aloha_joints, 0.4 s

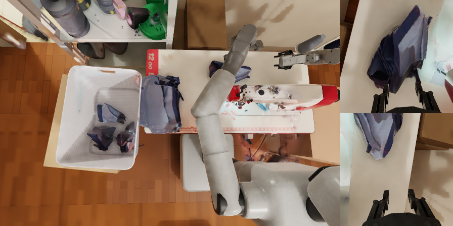R joints 82 42 -82 -75 6 17 63, 575 -162 215, 32 30 -90, 91 17 38, 36. L joints -82 10 82 -43 -11 54 -76, 568 68 163, 3 -20 -98, -92 -39 5, 50. Camera 199 430 1008, 13 -5 -99, 0 -100 5
[-1.432, 0.176, 1.428, -0.746, -0.186, 0.944, -1.325, 0.69, 1.423, 0.727, -1.437, -1.309, 0.106, 0.298, 1.098, 0.50]

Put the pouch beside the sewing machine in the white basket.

[-1.448, 0.096, 1.536, -0.631, -0.303, 0.886, -1.269, 0.69, 1.427, 0.729, -1.443, -1.314, 0.111, 0.300, 1.094, 0.50]
